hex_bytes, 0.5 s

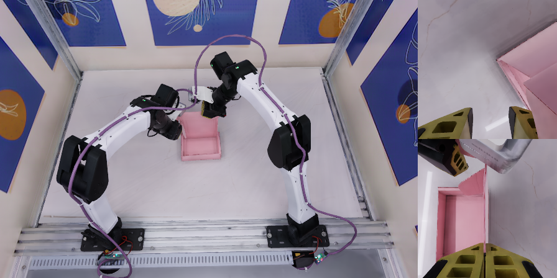R -21 782 568, -55 84 -2, -6 -2 100, 1. L -143 844 533, 13 94 30, 88 3 -47, 33. Camera 955, 0 86 51, 100 0 0

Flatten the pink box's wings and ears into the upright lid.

800800800800800800FFF8197867FD62F806BBBC9A
